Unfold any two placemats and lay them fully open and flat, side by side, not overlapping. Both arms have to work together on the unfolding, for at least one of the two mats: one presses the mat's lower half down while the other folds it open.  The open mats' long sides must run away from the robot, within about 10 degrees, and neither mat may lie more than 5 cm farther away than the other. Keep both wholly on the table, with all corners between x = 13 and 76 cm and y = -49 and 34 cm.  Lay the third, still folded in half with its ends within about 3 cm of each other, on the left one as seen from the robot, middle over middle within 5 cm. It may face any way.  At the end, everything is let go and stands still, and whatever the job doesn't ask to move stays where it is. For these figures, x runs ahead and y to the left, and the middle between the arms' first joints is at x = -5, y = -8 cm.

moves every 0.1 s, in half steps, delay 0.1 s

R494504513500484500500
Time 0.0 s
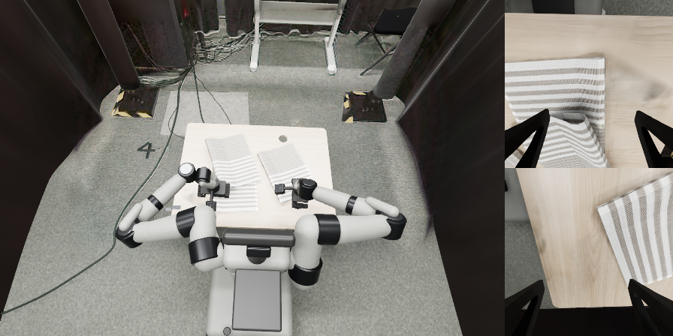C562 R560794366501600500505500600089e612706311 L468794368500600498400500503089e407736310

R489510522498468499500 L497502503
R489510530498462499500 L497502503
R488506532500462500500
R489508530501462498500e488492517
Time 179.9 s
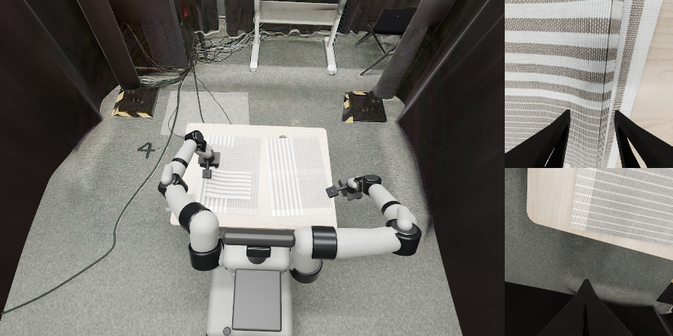C562 R614792369500600501475499597000e610689297 L458812415502600500400502503046e438726348

L497476497
L500474492
L502468494
L498466499
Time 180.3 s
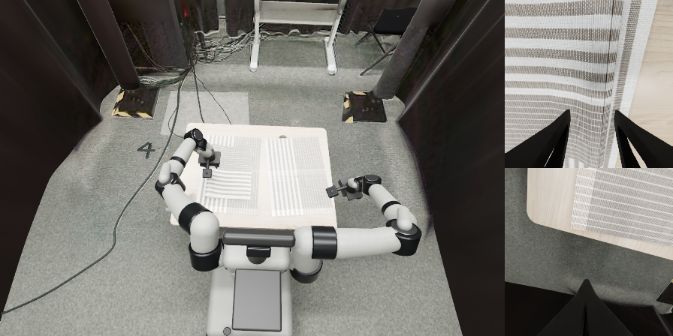C562 R614792369500600501475499597000e610689297 L459808413502600499400502503046e437723347

L501468498
L501470496
L499478497
L499480496
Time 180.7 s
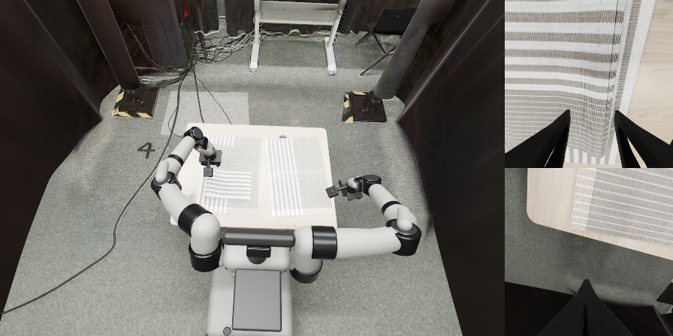C562 R614792369500600501475499597000e610689297 L461803412502600499400502504046e435718346

L505480491
L510478488
L509476490
L507476490
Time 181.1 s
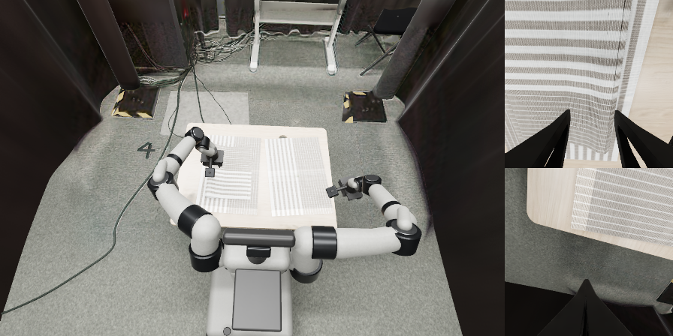C562 R614792369500600501475499597000e610689297 L464799409502600499400502504046e433715345

L507476490
L504482495
L504484493
L506484487
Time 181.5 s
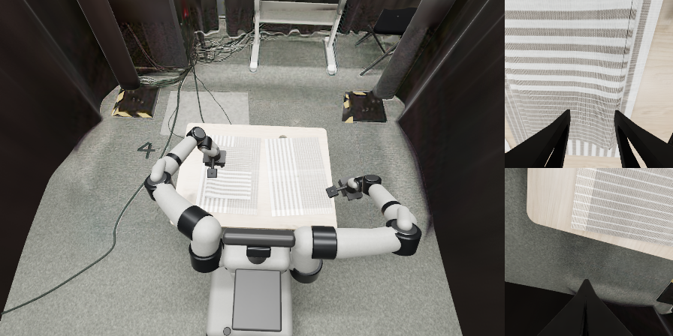C562 R614792369500600501475499597000e610689297 L467796407502600500400502504046e432712343

L510480486
L509476490
L510478488
L510480486
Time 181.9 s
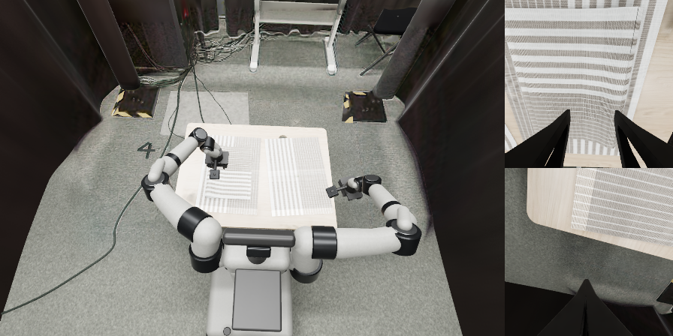C562 R614792369500600501475499597000e610689297 L470793404502600499400502504046e430709341

L505484491
L496490499
L493496502
L493500502
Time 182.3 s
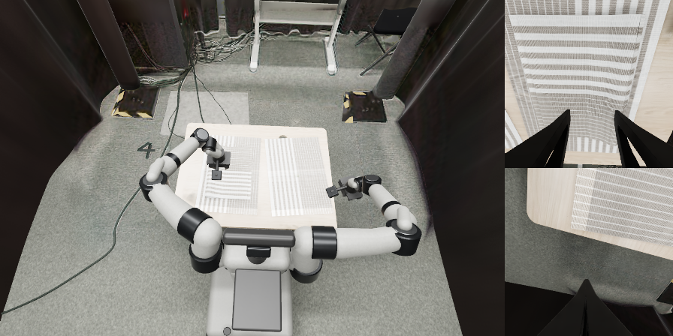C562 R614792369500600501475499597000e610689297 L472790402502600500400502504046e430706340

L493500502
L493500502
L496498501
L496498501
L496498501
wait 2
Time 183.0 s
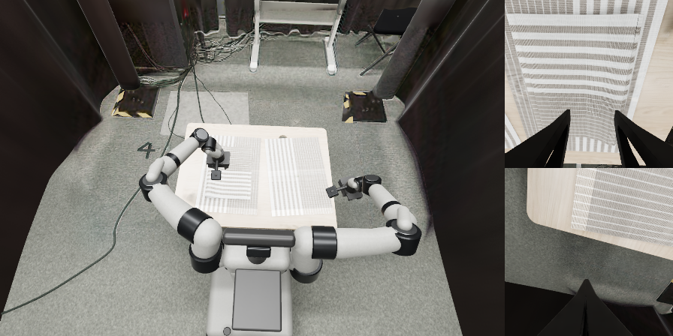C562 R614792369500600501475499597000e610689297 L472790402501600500400501503046e430706340

hold
R500500500500500500540
R500500500500500500540
R500500500500500500540
R500500500500500500540
R500500500500500500540
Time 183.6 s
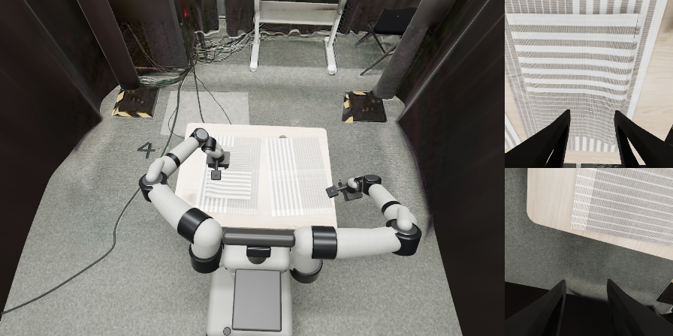C562 R614792369500600501475499597051e610689297 L471790402501600500400501503046e430706340

R500500500500500500532
R500500500500500500515
R500500500500500500505
hold
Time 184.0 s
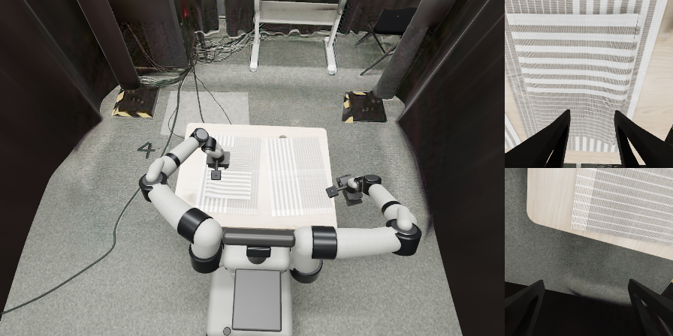C562 R614792369500600501475499597089e610689297 L472790402501600500400501503046e430706340

hold
hold
hold
hold
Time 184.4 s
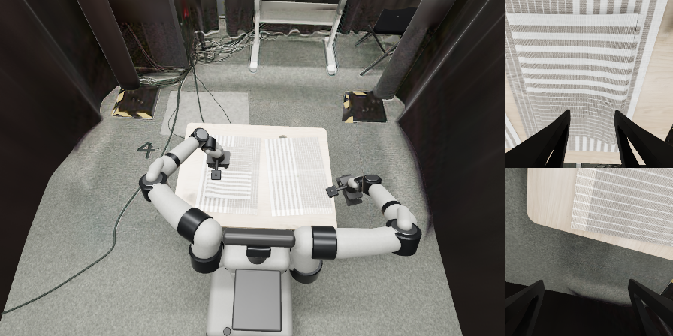C562 R614792369500600501475499597089e610689297 L472790402501600500400501503046e430706340

hold
hold
hold
hold
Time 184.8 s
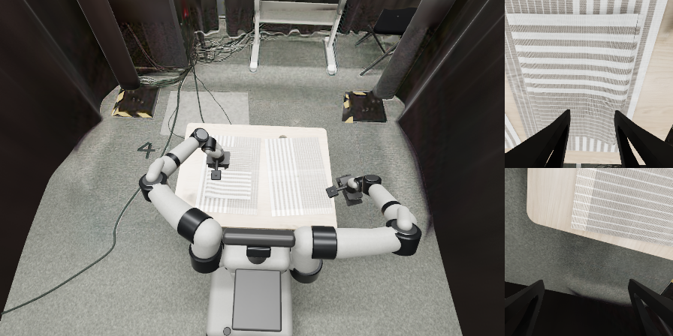C562 R614792369500600501475499597089e610689297 L472790402501600500400501503046e430706340

hold
hold
hold
hold
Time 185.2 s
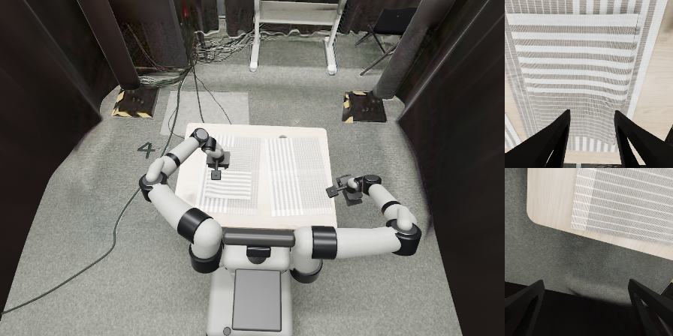C562 R614792369500600501475499597089e610689297 L472790402501600500400501503046e430706340

done
